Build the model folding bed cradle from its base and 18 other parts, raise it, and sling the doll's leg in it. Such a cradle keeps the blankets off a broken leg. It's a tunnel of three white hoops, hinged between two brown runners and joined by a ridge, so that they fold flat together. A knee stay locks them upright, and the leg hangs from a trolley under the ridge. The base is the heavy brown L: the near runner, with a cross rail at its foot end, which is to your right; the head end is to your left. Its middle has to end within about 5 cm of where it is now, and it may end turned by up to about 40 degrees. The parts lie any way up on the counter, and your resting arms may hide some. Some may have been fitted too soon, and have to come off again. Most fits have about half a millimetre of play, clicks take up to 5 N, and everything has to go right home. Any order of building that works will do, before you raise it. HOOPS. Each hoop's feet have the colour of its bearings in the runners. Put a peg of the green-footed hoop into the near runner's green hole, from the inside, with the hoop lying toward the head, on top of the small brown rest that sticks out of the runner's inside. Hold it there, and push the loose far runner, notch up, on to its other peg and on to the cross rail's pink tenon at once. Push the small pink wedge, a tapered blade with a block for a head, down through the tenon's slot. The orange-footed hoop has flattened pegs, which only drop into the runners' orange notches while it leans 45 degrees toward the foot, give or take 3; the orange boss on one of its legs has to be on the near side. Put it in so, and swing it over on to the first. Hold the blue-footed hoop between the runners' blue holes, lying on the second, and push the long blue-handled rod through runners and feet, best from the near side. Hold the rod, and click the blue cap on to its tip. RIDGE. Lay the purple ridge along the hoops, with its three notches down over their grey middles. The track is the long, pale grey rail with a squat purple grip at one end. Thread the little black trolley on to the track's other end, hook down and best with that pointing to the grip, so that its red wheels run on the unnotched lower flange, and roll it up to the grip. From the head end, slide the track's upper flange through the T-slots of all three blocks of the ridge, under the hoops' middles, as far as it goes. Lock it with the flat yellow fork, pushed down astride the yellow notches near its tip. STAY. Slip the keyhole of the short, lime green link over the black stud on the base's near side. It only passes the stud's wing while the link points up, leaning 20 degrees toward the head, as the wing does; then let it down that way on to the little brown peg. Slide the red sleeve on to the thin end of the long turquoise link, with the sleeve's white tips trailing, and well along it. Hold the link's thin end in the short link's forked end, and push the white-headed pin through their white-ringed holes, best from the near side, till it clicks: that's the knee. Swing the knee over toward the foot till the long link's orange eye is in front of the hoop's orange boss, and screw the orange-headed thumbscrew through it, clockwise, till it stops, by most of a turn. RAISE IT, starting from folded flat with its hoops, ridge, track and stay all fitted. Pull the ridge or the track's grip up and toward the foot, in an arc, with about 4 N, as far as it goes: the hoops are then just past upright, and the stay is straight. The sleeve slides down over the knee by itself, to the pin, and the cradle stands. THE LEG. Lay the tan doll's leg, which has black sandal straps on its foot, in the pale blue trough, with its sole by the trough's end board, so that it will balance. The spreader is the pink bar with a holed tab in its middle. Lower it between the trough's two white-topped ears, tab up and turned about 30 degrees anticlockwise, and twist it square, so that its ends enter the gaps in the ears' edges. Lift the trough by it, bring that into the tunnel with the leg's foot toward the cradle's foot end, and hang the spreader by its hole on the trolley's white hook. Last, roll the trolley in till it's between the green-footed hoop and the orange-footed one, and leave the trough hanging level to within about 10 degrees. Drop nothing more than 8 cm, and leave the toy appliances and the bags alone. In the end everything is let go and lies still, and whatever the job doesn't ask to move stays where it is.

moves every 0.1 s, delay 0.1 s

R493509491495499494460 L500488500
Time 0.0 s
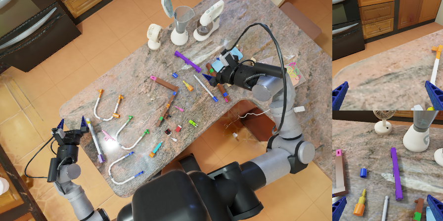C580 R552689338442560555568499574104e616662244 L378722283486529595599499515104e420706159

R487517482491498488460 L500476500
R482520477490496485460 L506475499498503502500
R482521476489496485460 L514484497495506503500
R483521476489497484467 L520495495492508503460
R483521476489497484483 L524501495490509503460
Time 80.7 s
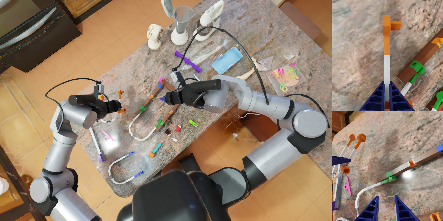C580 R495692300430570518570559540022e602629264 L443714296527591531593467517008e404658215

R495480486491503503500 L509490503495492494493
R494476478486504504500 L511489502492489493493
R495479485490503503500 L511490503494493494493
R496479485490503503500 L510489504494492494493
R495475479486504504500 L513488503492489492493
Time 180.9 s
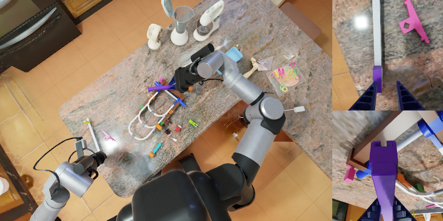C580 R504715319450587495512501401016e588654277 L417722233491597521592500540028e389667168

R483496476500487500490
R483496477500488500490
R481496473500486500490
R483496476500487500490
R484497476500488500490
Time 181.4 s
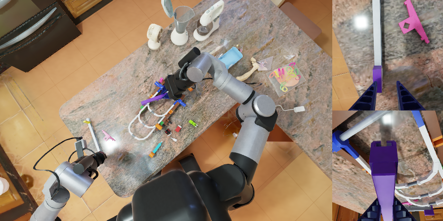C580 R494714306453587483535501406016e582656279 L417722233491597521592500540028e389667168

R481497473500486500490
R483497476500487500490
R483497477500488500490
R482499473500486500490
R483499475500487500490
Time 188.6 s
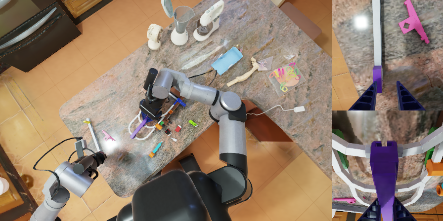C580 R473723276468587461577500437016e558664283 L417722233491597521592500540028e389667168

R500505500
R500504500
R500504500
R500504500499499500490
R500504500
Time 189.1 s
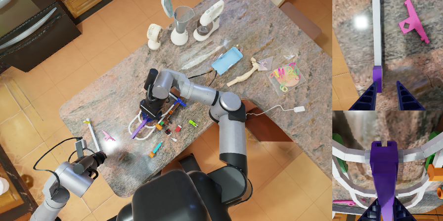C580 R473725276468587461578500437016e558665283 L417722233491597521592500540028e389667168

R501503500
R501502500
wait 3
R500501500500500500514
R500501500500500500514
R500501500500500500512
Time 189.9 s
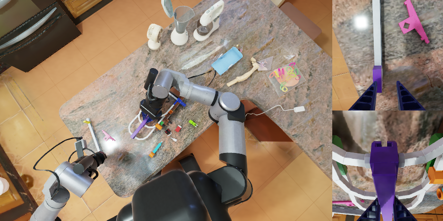C580 R473726276468586460578500437022e557666283 L417722233491597521592500540028e389667168

hold
hold
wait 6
L497509495500500501500
L495516490499500502500
L495517488e497486487
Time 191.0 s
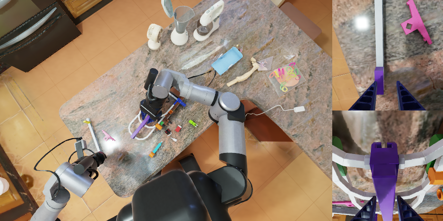C580 R473726276468586460578500437029e557666283 L415725232489597521591501541028e389666166

L496514490498500501500e496481490
L497512494
L500510499
L500508501
L500509500e499494500
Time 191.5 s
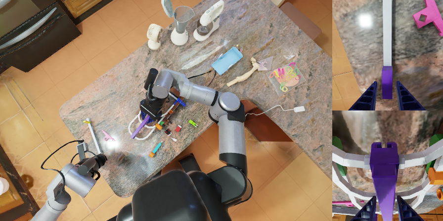C580 R473726276468586460578500437029e557666283 L414730229488597520591503541028e388663163

L500509501e498493500
L498507501
L499506501
L500504501
L501502500
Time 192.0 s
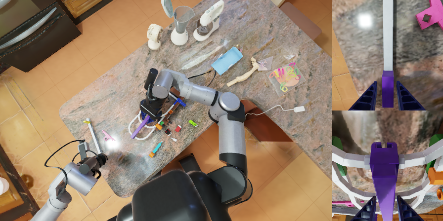C580 R473726276468586460578500437029e557666283 L414733230488597520591503541028e388662163

L501501500500500500473
L501501500500500500473
L501501500500500500485
L501500500500500500487
L501500500500500500487
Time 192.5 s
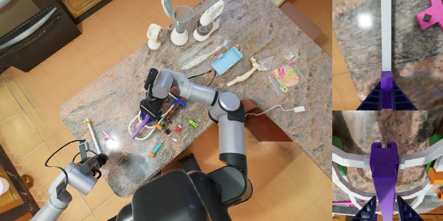C580 R473726276468586460578500437029e557666283 L414733230488597520591503541014e388663163

L501501499500500500487
hold
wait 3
R504490505 L501488500
R508480509 L501476500
R508472514499501501500 L501474507502507500490
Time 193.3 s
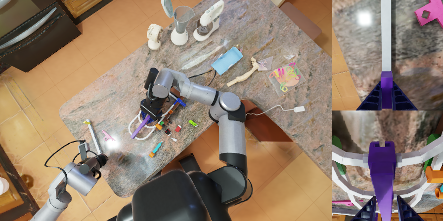C580 R474724277469586460578499437029e558665283 L414731229489598518591503541014e388662164

R506472513498502502500 L504481510502512500490
R503470513494505506500 L506487511502514500490
R500468512491507509500 L506490511502514500490e498490506
R501468513489509510500 L508491513502516499490e498490507
R501468513489509511500 L508490513501519500490
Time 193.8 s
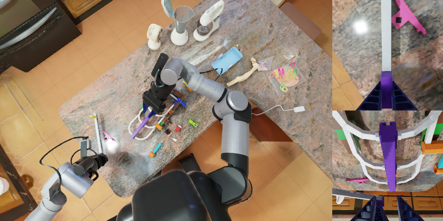C580 R476709282457578454573500432029e562661284 L418724233494597523598501518014e387657166

R501469513489508510500 L508490513501518500490
R500469512489508510500 L509491512501517500490
R501482508494505506500 L509491512501517499490
R502495504 L509491512502517499490
L508491513502517499490
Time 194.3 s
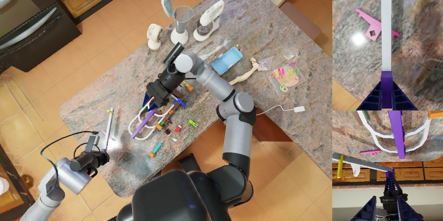C580 R476696287442563449565499424029e566662283 L423720238503597524599501485014e387657170

L509490513502517499490
L508490513502516500490
L508491512501517500490
L509491512501517499490
L508491512501517499490
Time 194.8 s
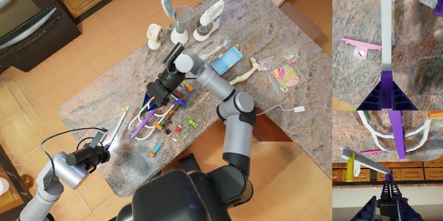C580 R476696287442563449565500424029e567662283 L428716244512596524589500454014e387657176

L505494508501510500490
L504495507501508500490e500493507
L505494507501510500490e500493507
L504493508501509500490
L502496505500506499490
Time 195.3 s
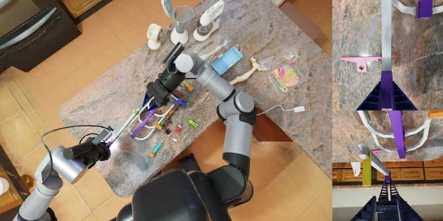C580 R476696287441563449565500424029e567662283 L431713248518596521576501435014e388657181

L502497504500505499490
L502496505501506500490
L504495505501507500490
L504495505501506500490
L503496505501506499490e500493505
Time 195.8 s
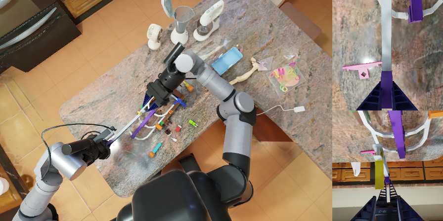C580 R476696287441563449565500424029e567662283 L433711249520596520569500428014e388657183

L501497503500504499490e500492502
L498498502
L499499502
L499499501
L500498501
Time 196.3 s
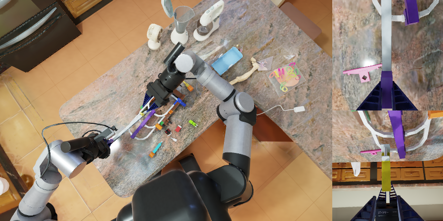C580 R476696287441563449565500424029e566662283 L433711250522596519565500424014e388655184

L500498501
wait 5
R494503496
R490506493
R490508491
R495506495
R496505496
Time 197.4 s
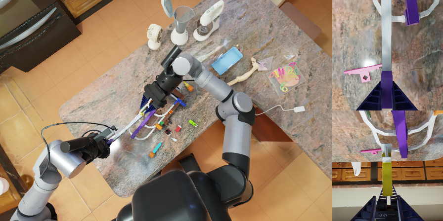C580 R473697285441563449565500424029e566663283 L433711250522596519565500424014e388655184

R496506496
R495507495
R496507495
R496506495
R496506495
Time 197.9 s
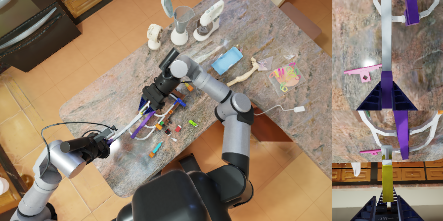C580 R471699283441563449565500424029e565664282 L433711250522596519565500424014e388655184

R497505496
R499504498
R500503499
R500502499500500500471
R500502499500500500471
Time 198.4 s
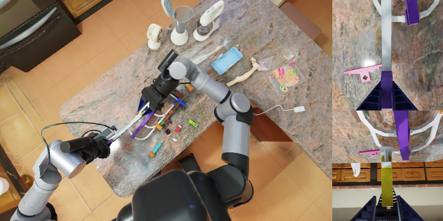C580 R470700282441563449565500424022e565665282 L433711250522596519566500424014e388655184

R500502499500500500484
R500501500500500500488
R500501500500500500488
R500501500500500500488
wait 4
R500497500
R500495500
R500492500
R500493500
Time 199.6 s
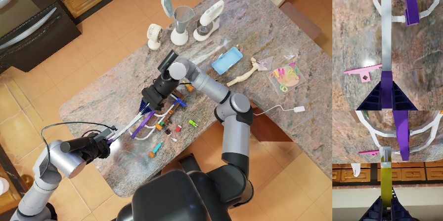C580 R470700282441563449565499424013e565665282 L433711250522596519566500424014e388655184

R499492499
R499491499
R499490500
R500492500
R500492500
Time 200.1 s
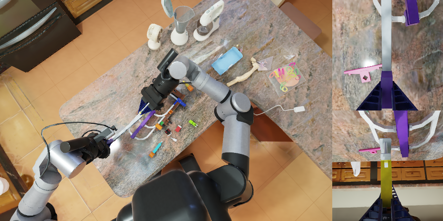C580 R470698282441563449565500424013e565664283 L433711250522596519566500424014e388655184

R499491499
R499490499
R500492500
R500495500
R500497500
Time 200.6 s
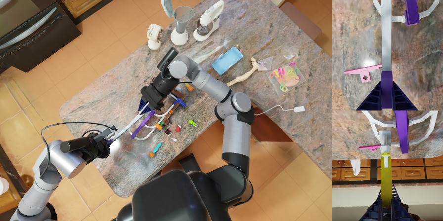C580 R469696282441563449565500424013e565663283 L433710250522596519566500424014e388655184

R500497500
R500497500
R500497500
R499497500
hold
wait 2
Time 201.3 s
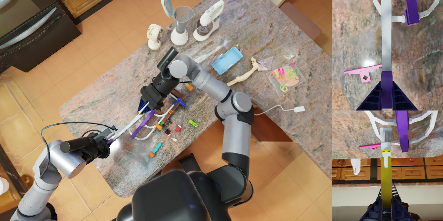C580 R469695282441563449565500424013e565662283 L433711250522596519566500424014e388655184

hold
R501488500
R501475500
R512485506504499496490
R524502511508499492490
R530514514509499490490
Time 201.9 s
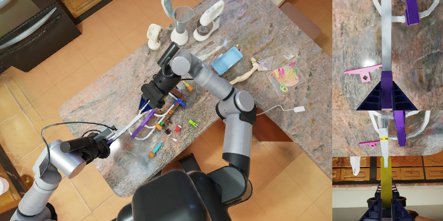C580 R473689284444566451565500424013e566658284 L433711250522596519566500424014e388655184

R530516513509499490490
R525515510508499492490
R526514510508499492490
R529517512509499491490
R531518514510499490490
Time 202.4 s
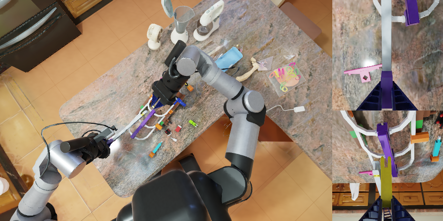C580 R487696290456581462566500425013e572653283 L433711250522596519566500424014e388655184

R520511507506499494490
R520511507506499494490
R527515511508499491490
R530517512508499490490
R529517512508498491490
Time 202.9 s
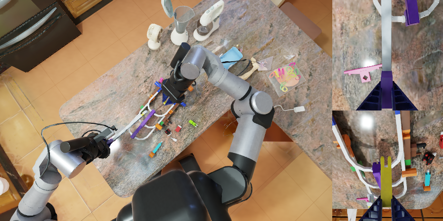C580 R501704296470592474567501426013e577650282 L433711250522596519566500424014e388655184

R531517512509498491490
R530517511508499490490
R530517511508499490490
R531517512509499490490e512491495
R530516512508499491490e512491495
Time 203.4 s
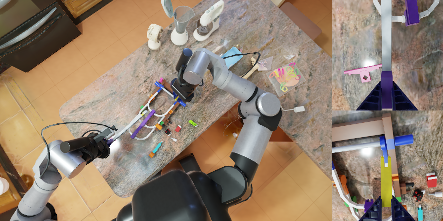C580 R515711302485598487568501427013e582648280 L433711250522596519566500424014e388655184

R529516512509499491490
R530517513509499491490
R529516511508499491490
R530516511508499490490
R531517512509499490490
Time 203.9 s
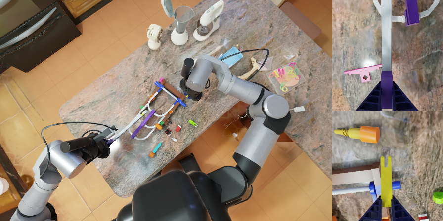C580 R530718309501600503570502428013e587645278 L433711250522596519566500424014e388655184

R532518512509499490490
R532518511508499490490
R531517511508499490490
R528515510507499492490
R527515509507499492490
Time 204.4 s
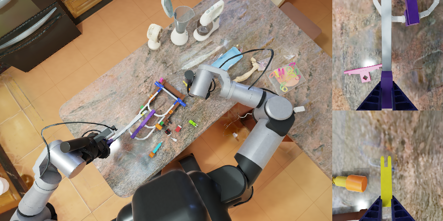C580 R546726316518596519571501429013e591645275 L433711250522596519566500424014e388655184

R526515509507499492490
R522514507506499493490
R516514505504500495490
R510515502502500497490
R506514501501499498490
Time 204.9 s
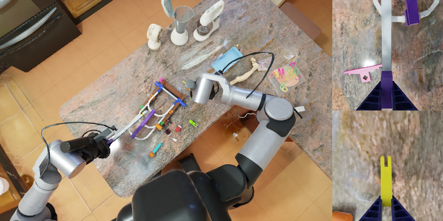C580 R556733321529591530571501430013e593647274 L433711250522596519566500424014e388655184

R504512500
R501510499
R500509499
R501509499
R501509499
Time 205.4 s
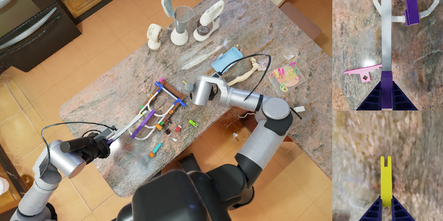C580 R557737321529591531572500430013e593649274 L433711250522596519566500424014e388655184

R501509499e500509499
R500507500e500509499
R501504500
R501503499
R501503499
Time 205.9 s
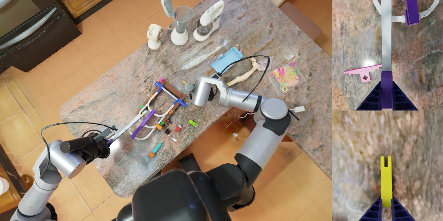C580 R557739321529591531572500430013e593651274 L433711250522596519566500424014e388655184

R501502499
R500502499
R500502499
R500502499
R501502499
R501502499
R500502499500500500514
R500501499500500500514
R500501499500500500511
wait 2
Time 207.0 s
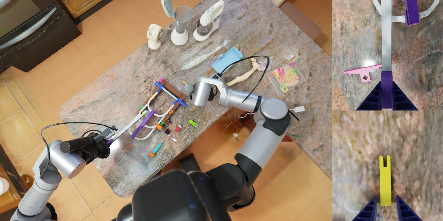C580 R557740321530591531572500430026e593651274 L433711250522596519566500424014e388655184

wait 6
R497489497
R493477493
R487474490499497500500
R485478488498494500500
R482486484496489500516
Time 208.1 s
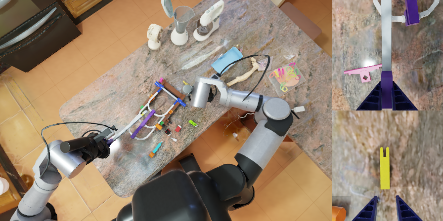C580 R554733317529591530573499432026e593649274 L433711250522596519566500424014e388655184

R480492481495486501516
R478495478494484501509
R477495478494483501500
R476495478494482501500
R476495477494482500500
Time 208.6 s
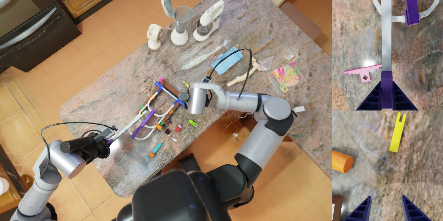C580 R544730306520594527589494454041e591648275 L433711250522596519566500424014e388655184

R476495477494483500500
R476495477494483501500
R477495478494483501500
R477495478494483501500
R477495478494483500500
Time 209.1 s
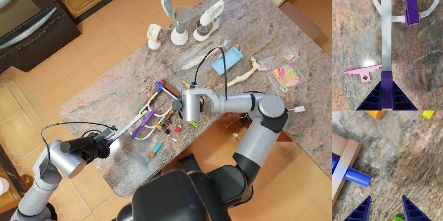C580 R532728294512597521598491484041e587649278 L433711250522596519566500424014e388655184

R477495477495483500500
R477495477494483501500
R477495477494483501500
R477495479494483500500
R477495478494482500500e479495507
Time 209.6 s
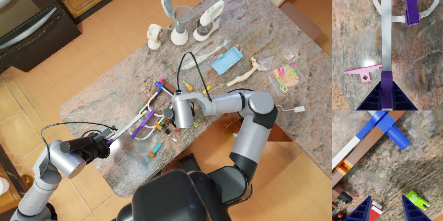C580 R521726282506599513598492516041e579651281 L433711250522596519566500424014e388655184

R478495478494483501500e479493507
R478496478494483501500
R487498487497491500500
R489497489497492500500
R488497487497490500500
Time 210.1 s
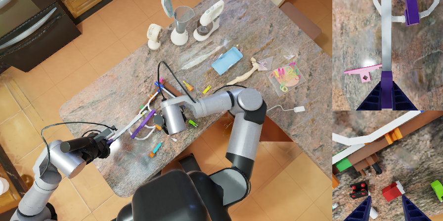C580 R511725272503600505591495541041e570650284 L433711250522596519566500424014e388655184

R486497487497490500500e483493503
R492498494498494500500e490490502
R493498496498495500500
R494498494498495500500
R493498493498495500500
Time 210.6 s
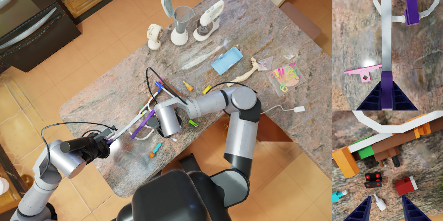C580 R506724267502600500584498554041e564648285 L433711250522596519566500424014e388655184

R495498495499496500500
R495498496499496500500
R495498496499496500500e493492501
R495498496499496500500e493491501
R496498497499497500500
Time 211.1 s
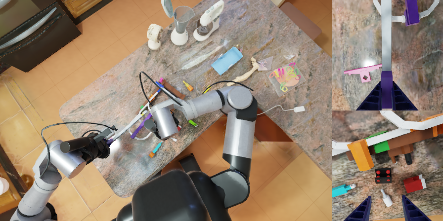C580 R504724264502600498581499559041e561648285 L433711250522596519566500424014e388655184

R497499497
R498499499
hold
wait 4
R500510500
R500518500
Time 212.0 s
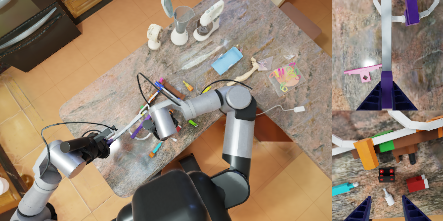C580 R502724264502600498580500561041e560648285 L433711250522596519566500424014e388655184

R502519499
R501515499
R501512499
R501510499
R501509500
